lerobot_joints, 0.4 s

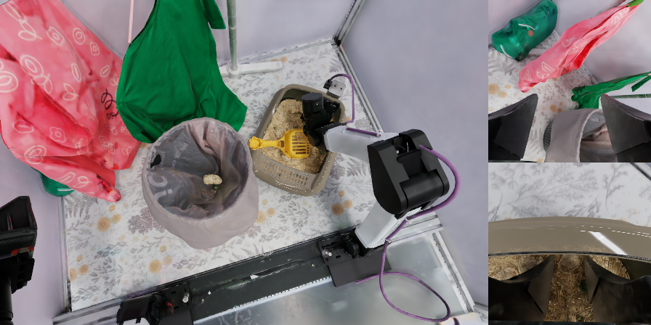R joints 4 114 56 15 38 30, 456 -364 27, 62 -57 -53, -68 -74 0, 41. L joints -5 49 82 -52 -24 -48, 241 334 415, 89 35 -30, 46 -65 61, 87. Camera 144 -1 767, 26 -7 -96, -27 -96 0
{"right_j1.pos": 3.5, "right_j2.pos": 114.4, "right_j3.pos": 56.4, "right_j4.pos": 14.9, "right_j5.pos": 37.9, "right_j6.pos": 29.6, "right_grip.pos": 47, "left_j1.pos": -5.3, "left_j2.pos": 49.5, "left_j3.pos": 82.0, "left_j4.pos": -52.0, "left_j5.pos": -24.1, "left_j6.pos": -48.5, "left_grip.pos": 100}

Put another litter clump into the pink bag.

{"right_j1.pos": 3.5, "right_j2.pos": 114.5, "right_j3.pos": 56.3, "right_j4.pos": 14.3, "right_j5.pos": 37.8, "right_j6.pos": 29.6, "right_grip.pos": 28, "left_j1.pos": -5.3, "left_j2.pos": 49.5, "left_j3.pos": 82.0, "left_j4.pos": -52.0, "left_j5.pos": -24.1, "left_j6.pos": -48.5, "left_grip.pos": 100}
